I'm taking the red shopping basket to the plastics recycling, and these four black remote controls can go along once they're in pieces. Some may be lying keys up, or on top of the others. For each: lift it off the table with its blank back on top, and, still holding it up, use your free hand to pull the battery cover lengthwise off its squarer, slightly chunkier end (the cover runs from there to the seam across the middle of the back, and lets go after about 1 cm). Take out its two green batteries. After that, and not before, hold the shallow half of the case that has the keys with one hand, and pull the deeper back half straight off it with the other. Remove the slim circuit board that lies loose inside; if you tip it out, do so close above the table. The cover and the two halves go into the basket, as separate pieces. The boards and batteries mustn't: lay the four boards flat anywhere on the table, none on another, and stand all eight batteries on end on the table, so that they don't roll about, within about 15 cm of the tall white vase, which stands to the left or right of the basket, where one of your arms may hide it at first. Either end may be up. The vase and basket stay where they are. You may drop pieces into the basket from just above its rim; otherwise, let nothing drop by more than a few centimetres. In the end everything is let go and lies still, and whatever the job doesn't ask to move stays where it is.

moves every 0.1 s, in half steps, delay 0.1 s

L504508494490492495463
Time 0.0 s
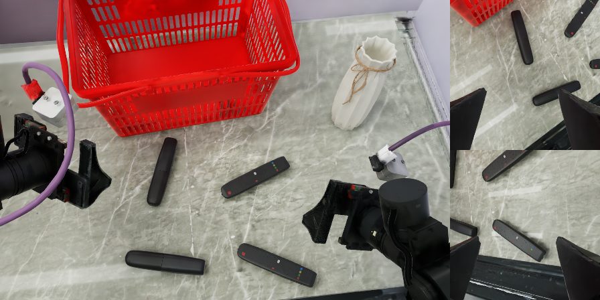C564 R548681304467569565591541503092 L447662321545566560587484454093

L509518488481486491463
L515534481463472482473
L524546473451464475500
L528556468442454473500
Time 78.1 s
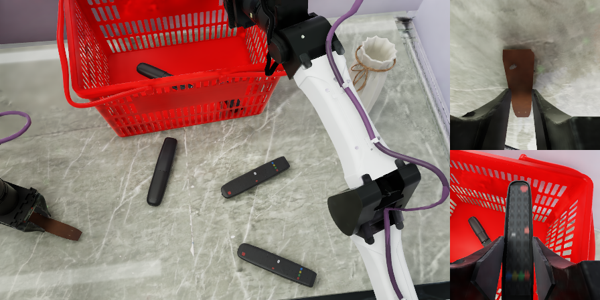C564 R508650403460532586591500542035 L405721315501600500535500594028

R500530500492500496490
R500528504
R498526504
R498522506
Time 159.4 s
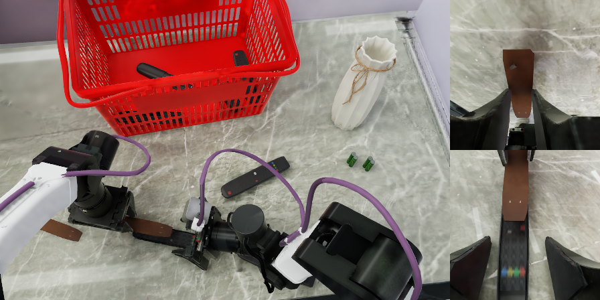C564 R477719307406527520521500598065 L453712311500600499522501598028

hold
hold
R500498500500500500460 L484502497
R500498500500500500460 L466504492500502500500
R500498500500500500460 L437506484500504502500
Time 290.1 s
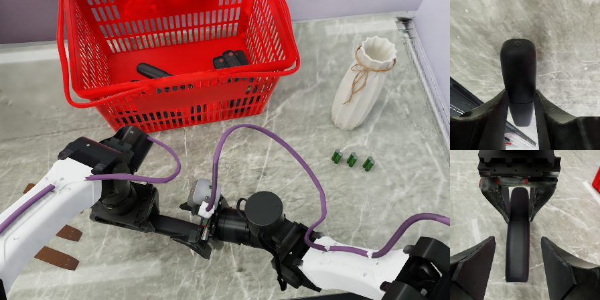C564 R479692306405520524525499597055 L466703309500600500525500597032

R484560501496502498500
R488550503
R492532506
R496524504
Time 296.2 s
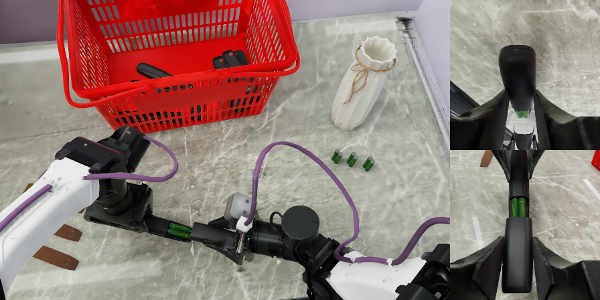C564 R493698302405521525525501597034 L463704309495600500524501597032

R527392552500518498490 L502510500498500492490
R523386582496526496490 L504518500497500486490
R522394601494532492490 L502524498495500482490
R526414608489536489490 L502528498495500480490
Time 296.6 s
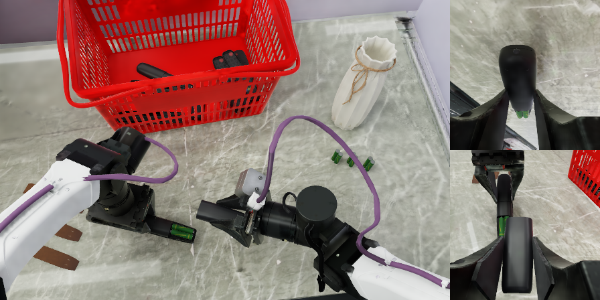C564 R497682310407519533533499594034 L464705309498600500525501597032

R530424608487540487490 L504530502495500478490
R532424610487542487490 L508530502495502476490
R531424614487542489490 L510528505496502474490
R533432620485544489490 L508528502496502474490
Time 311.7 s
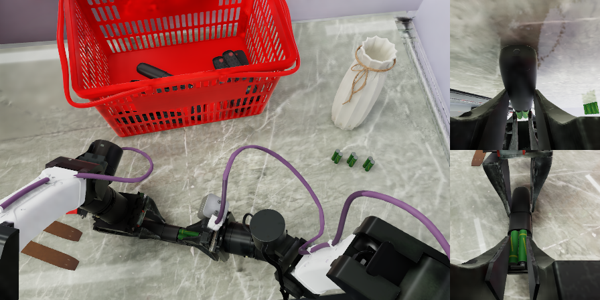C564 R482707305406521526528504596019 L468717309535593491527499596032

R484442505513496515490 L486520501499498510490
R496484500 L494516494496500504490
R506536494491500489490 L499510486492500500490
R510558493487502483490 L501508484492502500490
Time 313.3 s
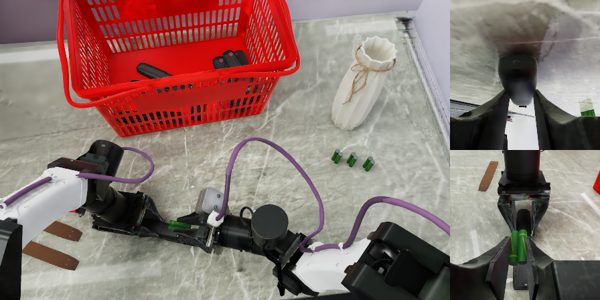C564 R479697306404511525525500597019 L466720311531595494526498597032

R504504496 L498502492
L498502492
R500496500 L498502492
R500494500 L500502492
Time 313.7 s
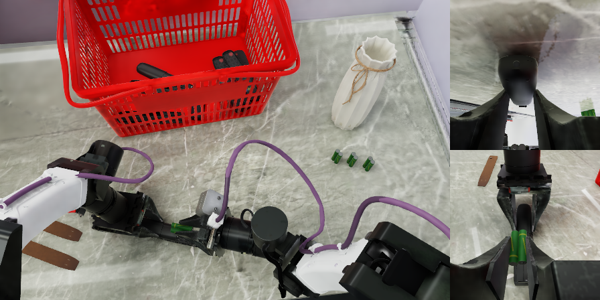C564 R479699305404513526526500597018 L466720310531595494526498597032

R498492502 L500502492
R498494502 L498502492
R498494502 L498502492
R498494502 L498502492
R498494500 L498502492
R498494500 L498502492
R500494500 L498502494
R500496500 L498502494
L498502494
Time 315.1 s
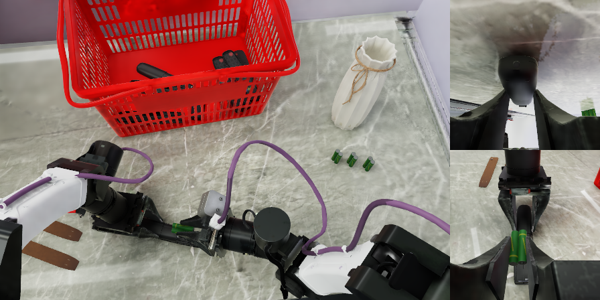C564 R481696304404513526526499597019 L466720310532595494526498597032

R612482545524516437500 L498502494500500508490
R621530551521518419500 L500502494501498516490
R621566555516514405500 L498500494503498522490
R623572553512512399500 L498500494504496528490
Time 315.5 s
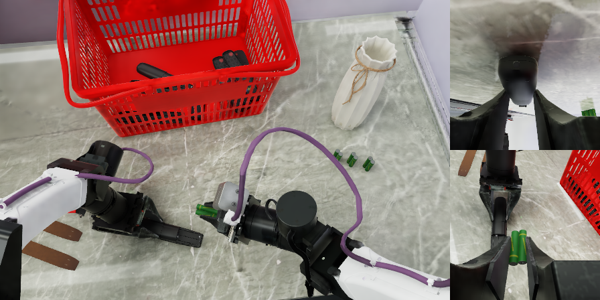C564 R495688311412531537530476592019 L467720310531595493525499597032

R629560550512502399500 L496500498506498532490
R633544548510496400500 L494498502508496535490
R638536544506486402500 L490498505510496537490
R638534540500480404500 L490498505510496537490
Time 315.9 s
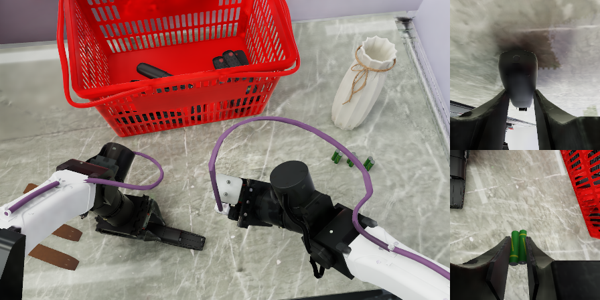C564 R509693320431558542520459589019 L467720309522597494526500597032

R638544536490470403500 L490498505510496537490
R639550528482466405500 L490498505510494537490
R639546524473458408500 L490498505508494529490
R637538520469452414500 L490500505507494522490
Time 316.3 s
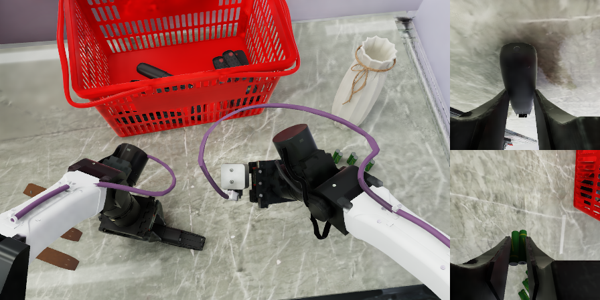C564 R526696330456581538493455589019 L467720309510599498526500597032

R635530518463446422500 L490500505505496514490
R633526514456442425500 L490500505503496512490
R625540513452444435500 L490500503503496512490
R617554513451448443500 L490500505503496512490
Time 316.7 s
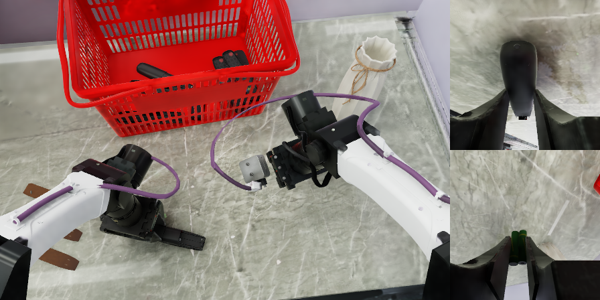C564 R542700340481596521461473588019 L467720309507600499526499597032

R592570507458462459500 L490500505503496512490
R568574504467474474500 L490500505503496512490
R542558498479484485500 L490500505503496512490
R528542504486492491500 L490500503503496512490
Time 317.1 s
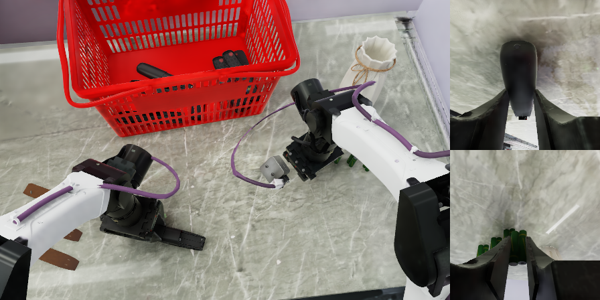C564 R554712345497600505443494582019 L467720309507600499526499597032

R520520501490496495500 L490500505503496512490
R516508499492500498500 L490500505503496512490
R514498495492502498500 L490500503503496512490
R514494493492502498500 L490500503503496512490
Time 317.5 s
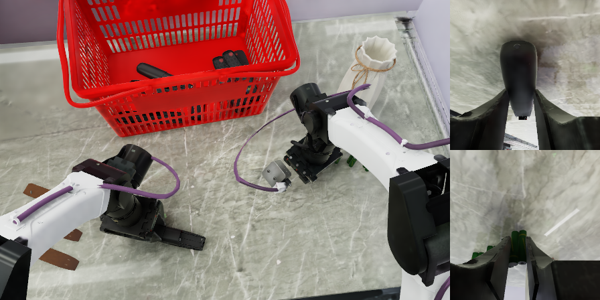C564 R555716346499600503440497580019 L467720309507600499526499597032

R515494491492502498500 L490500505503496512490
R517496489492502498500 L490500505503496512490
R515498489492502498500 L490500503503496512490
R513500485490502497500 L490500505503496512490
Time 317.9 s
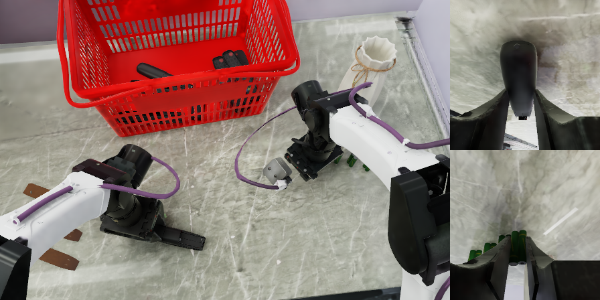C564 R555716348498600504440496580019 L467720309507600499526499597032

R507502484492502498500 L490500505503496512490
R503502486494500498500 L490500503503496512490
R501502490 L490500503503496512490
R500502494 L490500505503496512490
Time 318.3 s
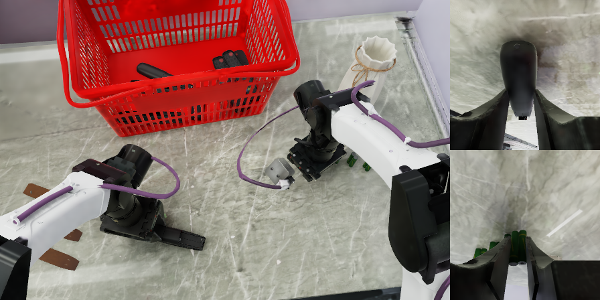C564 R556715346499600501441499580019 L467720309507600499526499597032

L490500503503496512490
L492500506503496512490
L490500505503496512490
R500506498 L490500505503496512490
R500510498 L490500503503496512490
R500514500 L490500503503496512490
R500520498 L490500505503496512490
R500522500 L490500503503496512490
R502522500 L490500505503496512490
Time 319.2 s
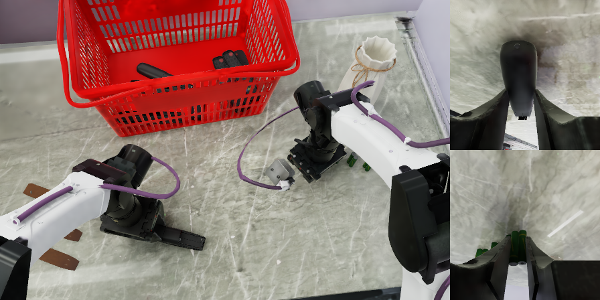C564 R557716346500600500441500580019 L467720309507600499526499597032

R500518502 L490500505503496512490
R500514502 L490500503503496512490
R500512500 L490500505503496512490
R500512500 L490500505503496512490
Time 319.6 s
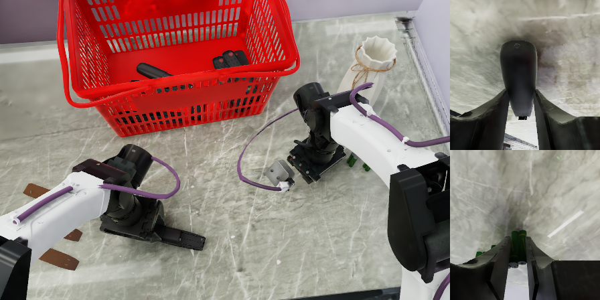C564 R557717346500600500441500580019 L467720309507600499526499597032

R500512500 L490500503503496512490
R500510500 L490500503503496512490
R500506502 L490500505503496512490
L490500503503496512490
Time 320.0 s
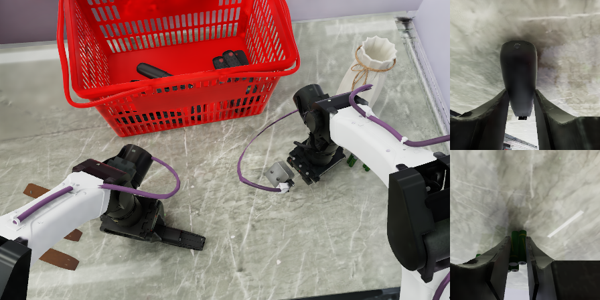C564 R557718346500600500441500580019 L467720309507600499526499597032

L490500503503496512490
L490500505503496512490
L490500505503496512490
R500502498 L490500505503496512490
R500504498 L490500503503496512490
R500504498 L490500505503496512490
R500504498 L490500505503496512490
R500504498 L490500505503496512490
R500504498 L490500505503496512490
R500504498 L490500505503496512490
R500504498 L490500505503496512490
R500504496 L490500505503496512490
R500504496 L490500505503496512490
R500504496 L490500505503496512490
R500504496498500500536 L490500503503496512524
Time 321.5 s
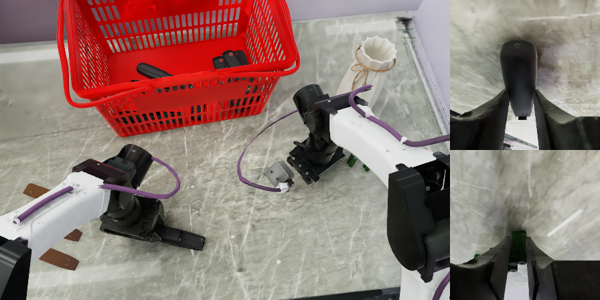C564 R557718346500600501441499580019 L467720308507600499526499597032

R500504496498500500536 L490500505503496512524
R500502498498500500528 L490500505503496512523
R498494502 L499494512506496506500
R498488504 L507488516508498500500
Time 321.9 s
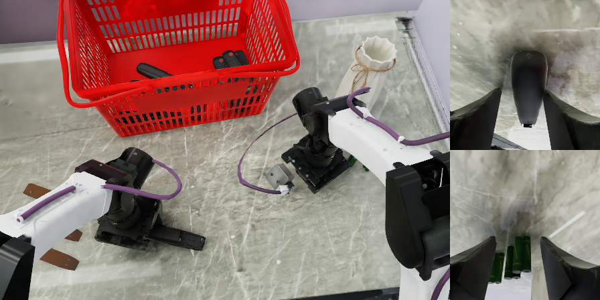C564 R557720345501600499441501580054 L465721307501600496525504597055

R498488504 L511486519508498496500
R498490506 L511486519508498494500
R498490504 L513484517508500494500
R498490504 L515482517506500496500
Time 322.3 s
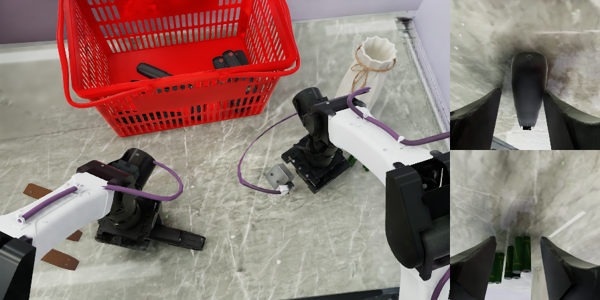C564 R557720345501600499441501580054 L465721307499600497524503597055

R486480497 L517480515506502496500
R475472488 L517478513506502496500
R477448479 L512484509
R477424475 L506488504
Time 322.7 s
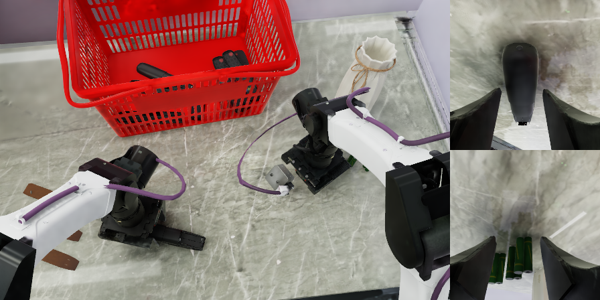C564 R556720344501600498441503580054 L467720308500600499525501597055

R470388462510508509500 L504488506
R463366450515516517500 L504488506
R431390442524530531500 L504488506
R408428432527542544500 L504490506
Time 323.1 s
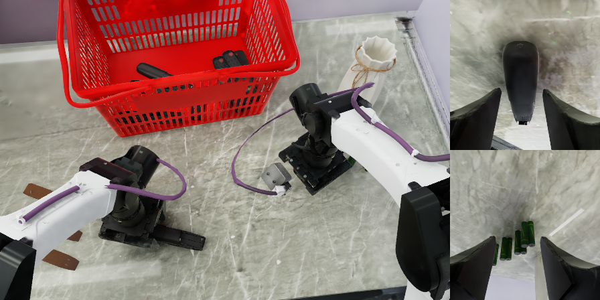C564 R552703339496600506445493583054 L467720308500600499525501597055

R394476428525550554500 L504492504
R383498441524556564500 L502496502
R374494461524556574500
R367482472523556582500
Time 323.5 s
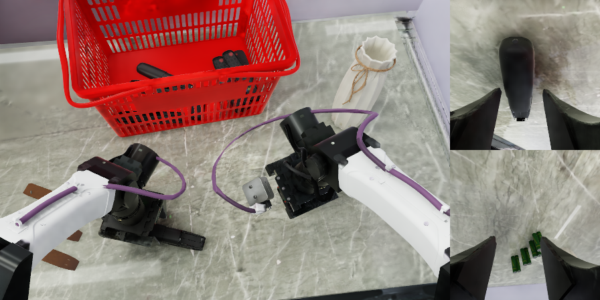C564 R541702326480597515463479590054 L467718309501600500525499597055

R361472476519552589500
R357470474515546593500
R355468471504540596500
R353462471500532600500
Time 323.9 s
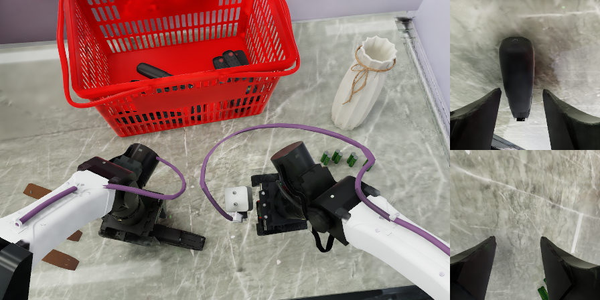C564 R525703317455585528494466594054 L467718309501600500525499597055

R351456471492526604500
R350450467488518603500
R348442463482510605500
R346436461480502605500
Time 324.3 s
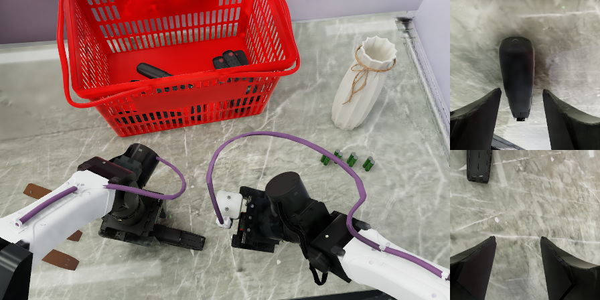C564 R509705310430564530519476595054 L467718309501600500525499597055

R351468471481498591500
R357496480483496577500
R376510497493496558500
R397510508501498544500
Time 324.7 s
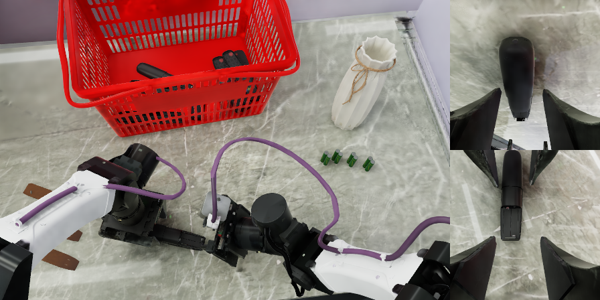C564 R490710304413543524525497597054 L467718309501600500525499597055

R419486519510500537500
R426466528516500533500
R442454525518500529500
R459454518515500523500
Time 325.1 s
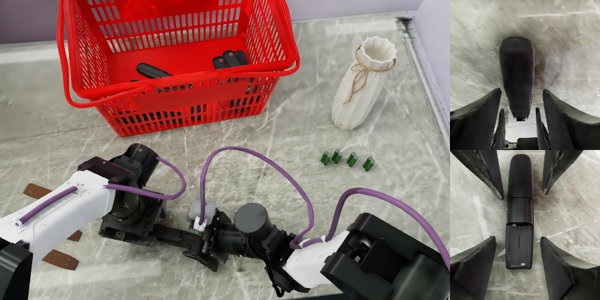C564 R482717304410536522525503597054 L467718309501600500525499597055

R471458512513500519500
R475462511511502517500
R477464509511500517500
R477464509511500515500
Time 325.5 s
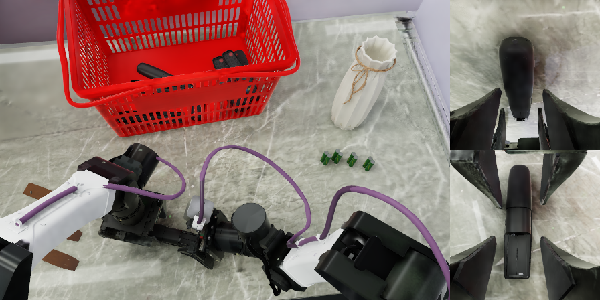C564 R480716305408533523525502597054 L467718309501600500525499597055

R479470509509500513500
R486476507507502510500
R492484506506502506500
R498494502
